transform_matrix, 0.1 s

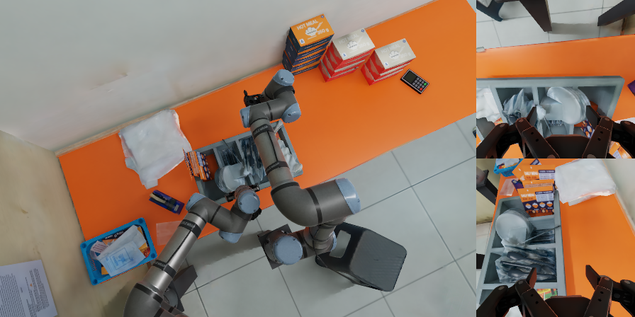R 571 -399 201, -9 46 -88, 99 -7 -14, 87. L 308 -234 182, 26 -2 -97, 7 100 0, 88. Camera 181 -168 1485, 20 -8 -98, -41 -91 0
right matrix: 0.129 0.988 -0.088 0.571 0.884 -0.074 0.462 -0.399 0.450 -0.138 -0.883 0.201; gripper: 0.087
left matrix: -0.964 0.073 0.255 0.308 0.071 0.997 -0.019 -0.234 -0.256 0.000 -0.967 0.182; gripper: 0.088

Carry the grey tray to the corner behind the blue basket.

right matrix: 0.127 0.988 -0.088 0.572 0.884 -0.073 0.462 -0.381 0.450 -0.137 -0.882 0.190; gripper: 0.049
left matrix: -0.964 0.075 0.256 0.308 0.072 0.997 -0.020 -0.253 -0.257 -0.001 -0.966 0.173; gripper: 0.047
